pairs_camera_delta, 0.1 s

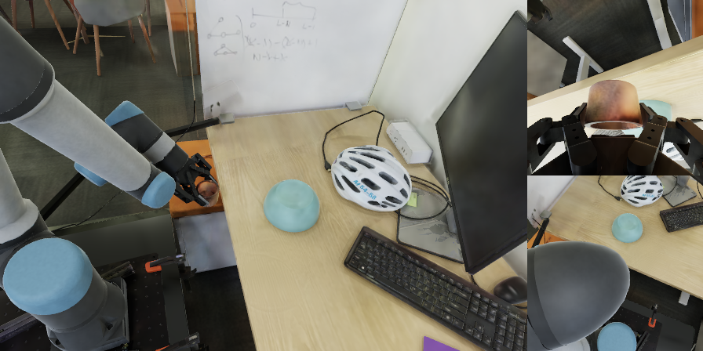R -150 46 836, 63 65 43, 26 -69 67, 59. Camera 740, 8 -68 -73

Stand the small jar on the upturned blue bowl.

position x=+15 y=-19 z=-34 rotation rx=+0.3 ry=+0.2 rz=+0.0 grip=-39
